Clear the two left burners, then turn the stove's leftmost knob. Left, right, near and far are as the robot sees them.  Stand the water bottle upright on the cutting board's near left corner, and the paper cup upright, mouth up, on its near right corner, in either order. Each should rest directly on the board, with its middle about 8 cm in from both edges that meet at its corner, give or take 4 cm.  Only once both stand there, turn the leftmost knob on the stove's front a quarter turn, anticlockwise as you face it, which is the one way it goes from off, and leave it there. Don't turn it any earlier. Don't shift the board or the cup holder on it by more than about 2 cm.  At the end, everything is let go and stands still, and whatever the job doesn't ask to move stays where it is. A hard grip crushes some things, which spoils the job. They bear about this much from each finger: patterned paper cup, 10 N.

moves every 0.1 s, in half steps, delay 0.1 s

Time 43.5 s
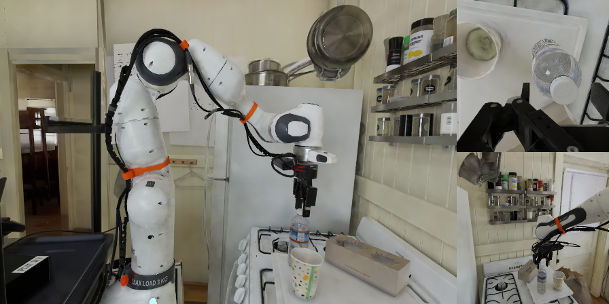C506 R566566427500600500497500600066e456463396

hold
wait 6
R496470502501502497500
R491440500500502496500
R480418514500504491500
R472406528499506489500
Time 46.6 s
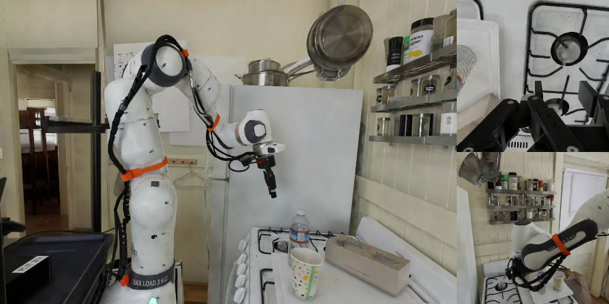C506 R552566476527596498503501600042e450464402

R494550568502506495500
R493554571502508495500
R490560577501508493500
R493550566503508496500
R490554565504508496500
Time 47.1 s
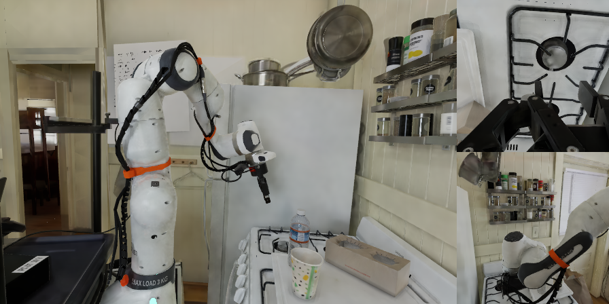C506 R548575487533594497504502600042e457464407

R488558564504508494500
R482566570503508492500
R483556560503508496500
R481560559504508489500
R478562558504506478500
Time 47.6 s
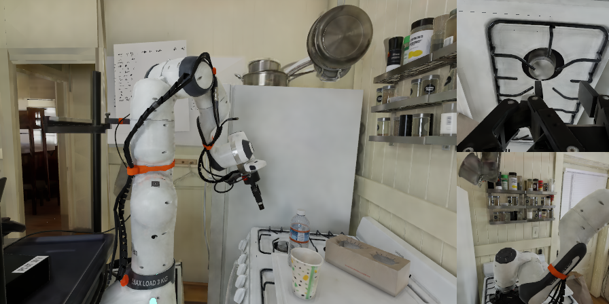C506 R544586496539592496505502600042e466466412

R478558554503506476500
R466568553503506471500
R464572548502506468500
R471562540501508470500
R469566536500508469500
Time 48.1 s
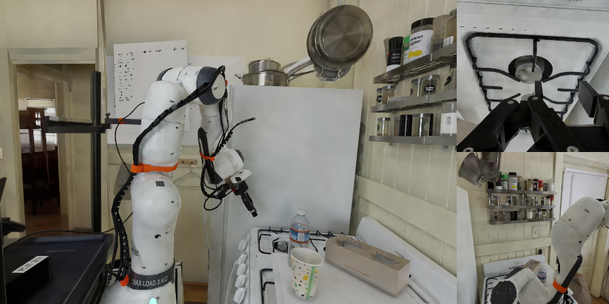C506 R538597502556583496505501600042e473469418

R470566533501508466500
R473562531502506468500
R465570529502506468500
R464574527501506466500
R467572523501508466500
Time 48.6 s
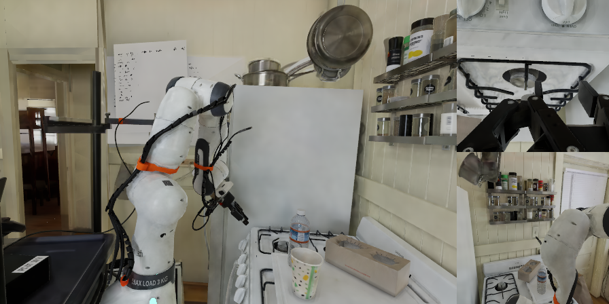C506 R530608506573568495505502600042e479475429

R463578523501508466500
R464578523501506466500
R466576522502506468500
R480560517502506477500
R484552517501506479500
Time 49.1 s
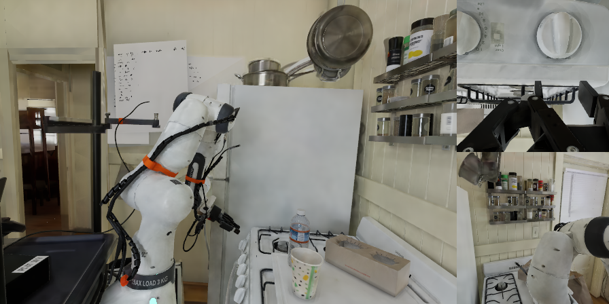C506 R521620508586551495505501600042e481486445

R491542513502506481500
R491536513502506481500
R490534512503506483500
R489532510502506486500
R493528508501506488500
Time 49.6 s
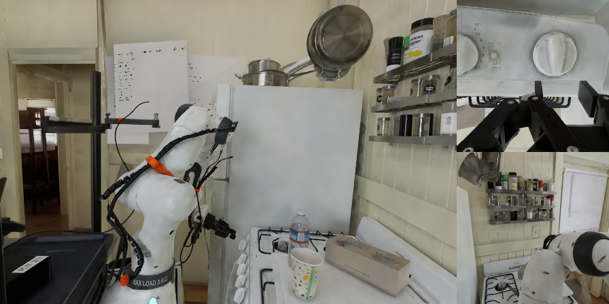C506 R517626509591542495505501600042e480495454

R495526507501506488500
R496524506501506488500
R496522506501506488500
R496520506502506490500
R500516504504504494500
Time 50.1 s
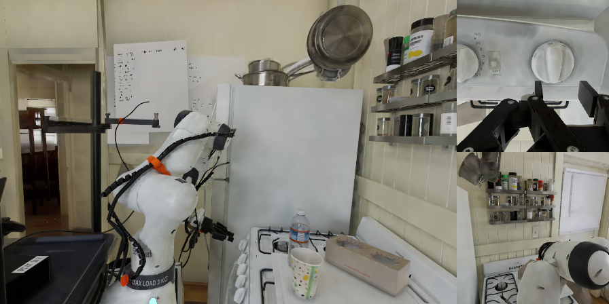C506 R515629510593536494506502600042e479501459

R502512504503504496500
R505508502503504496500
R505504502503506496500
R505504502503506496500
R504506500503506496500
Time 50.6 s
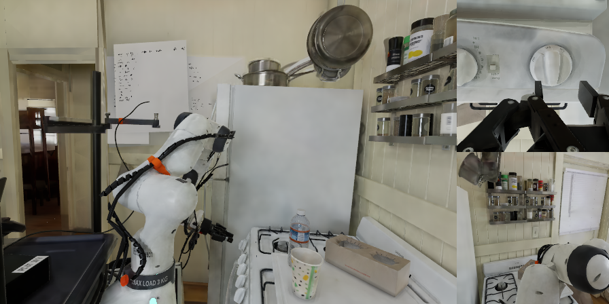C506 R515630510593535494506501600042e479502460

R502506499
R501506497
R499504498
hold
hold
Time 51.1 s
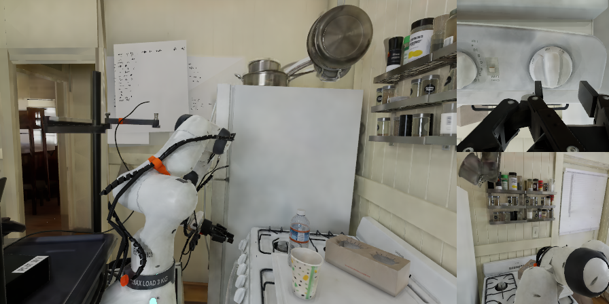C506 R515631511594534493508500600042e479504461

hold
R498498496
R498498496
R499498498
R499496498
hold
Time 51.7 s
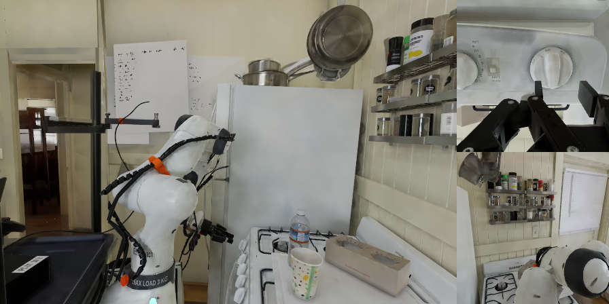C506 R515632510594534492509500600042e479504461

hold
hold
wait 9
R518508495
R535516494
R544522494
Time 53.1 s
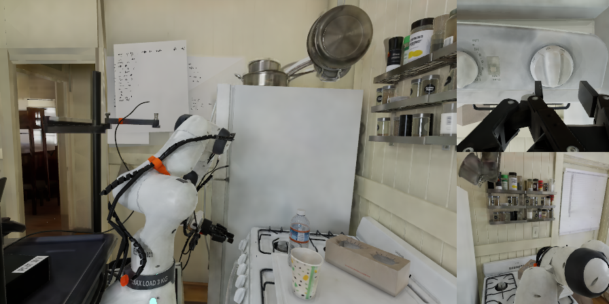C506 R516631510594534491509500600042e479504461

R546526497
R542530503500496504500
R539532507500494504500
R529530508500494504500
R521528510500494504500
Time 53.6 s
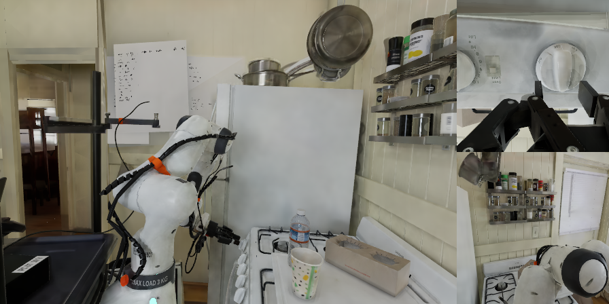C506 R524632508594532490510500599042e480505461

R512528510500496504460e529518499
R507526510501496506460e527518500
R505526509501496506460
R501524511501496506469
R501524506500498504478
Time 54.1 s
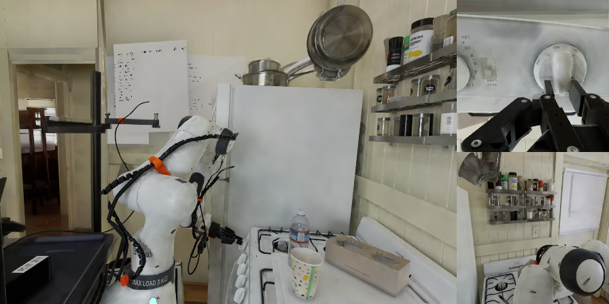C506 R526633509594532492509500600020e482505461

R500524500498498505483
R501524502498498505483
R501524502498498505483
R501524502
R501524502
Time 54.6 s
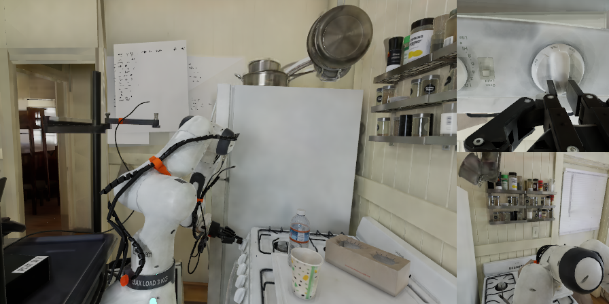C506 R526633509594533492509499600017e483505460

R501524502
R501524502
R501524502471488506490
R501524502447480507490
R500524500413468510490
R501524497387460512490
R500524496372456513490
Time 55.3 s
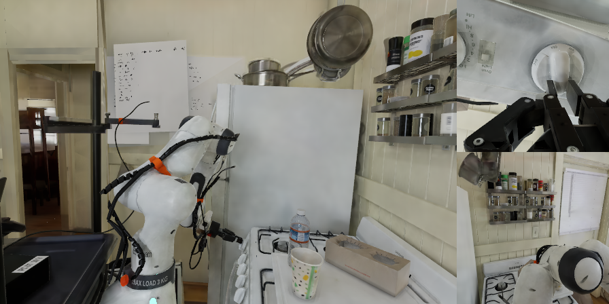C506 R526633510594533493498527596017e483505460

R500522491364454515490
R500520487366456514490
R500518482369456512490
R503514479386462509490
R503512474402468505490
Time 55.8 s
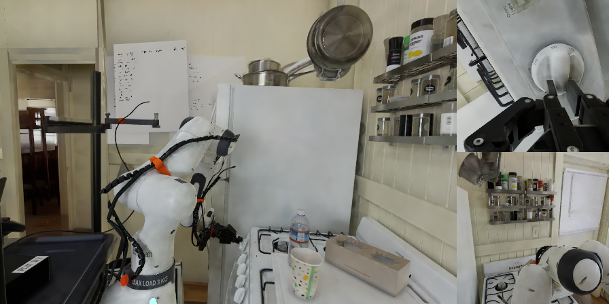C506 R525634512593535494470586542017e483506461

R504508473429478502490
R506504472451486500490
R506502472470494499490
R506500472483500497490
R508500471489502496529
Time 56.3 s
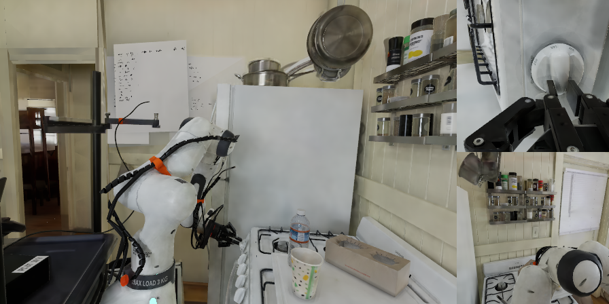C506 R525635513593536495464593505017e483506461

R508500471491504496529
R508500471492504497528
R504496482496502496520
R501492497498500496512
R498492505
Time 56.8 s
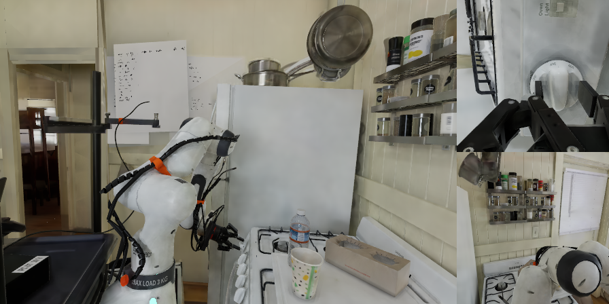C506 R526636508593535492465594501043e483507461

R496492506
R499494507
R501494506
R503496505
R504496503
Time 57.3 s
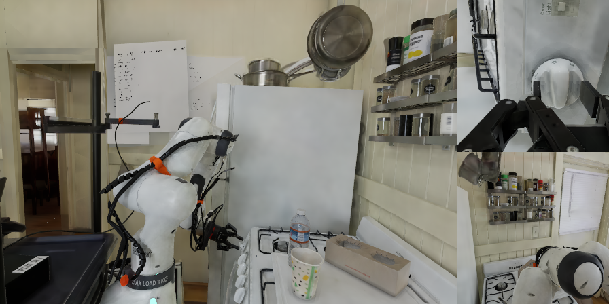C506 R525636509594534492466594501045e482506461

hold
hold
R485498501
R470492502
R448480504498500501520
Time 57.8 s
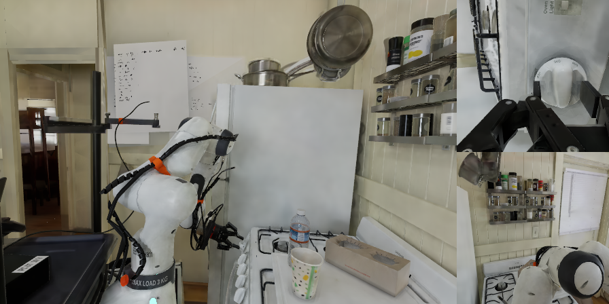C506 R525635509594534492466594501045e481506461

R431470506500500500520
R420446507500498500540
R418428506500498500531
R433412500500498500523
R452402498500498500514
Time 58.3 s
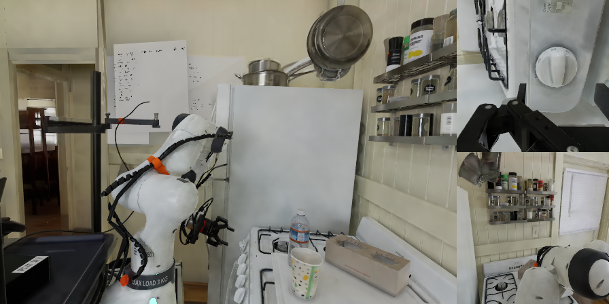C506 R513628511594534492466594501076e476502461

R474426493500498500506e475442463
R490454489e485460474
R498480487
R501498488
R501504493
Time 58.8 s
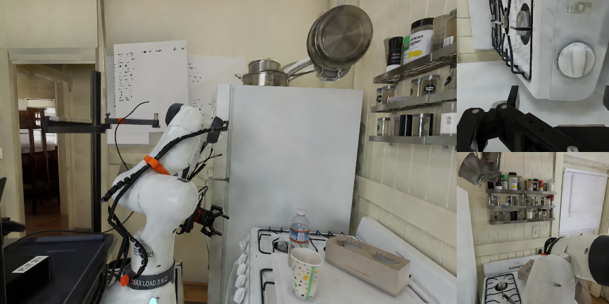C506 R508617511594534492466594501087e472494457

R502504495
R501504497
hold
hold
hold
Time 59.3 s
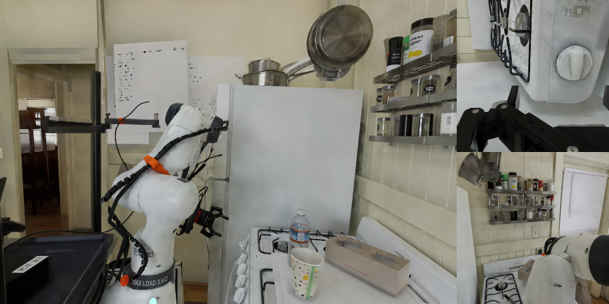C506 R508618510594534492466594500087e472494456

hold
hold
hold
hold
hold
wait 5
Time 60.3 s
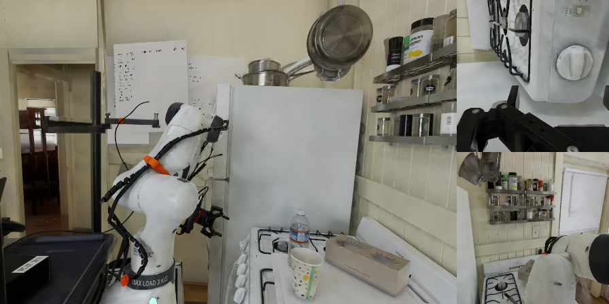C506 R508618510594534492466594501087e472494456

hold
hold
hold
hold
hold
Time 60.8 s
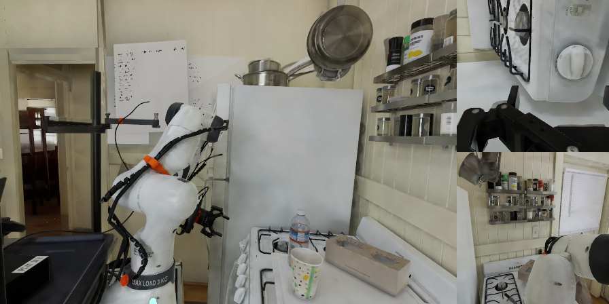C506 R508618511594534492466594501087e472494456

done
